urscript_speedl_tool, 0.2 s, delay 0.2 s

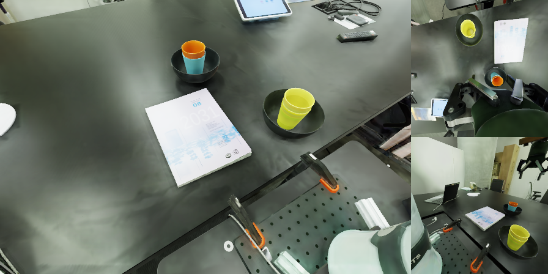R 102 155 523, 2 100 2, -94 3 -35, 89. Camera 473, 2 82 58, 100 -2 0

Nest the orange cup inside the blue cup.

speedl(in_tool([0.002, 0.001, 0.002, -0.01, 0.01, 0.00]), a=5)
rq_move(0)
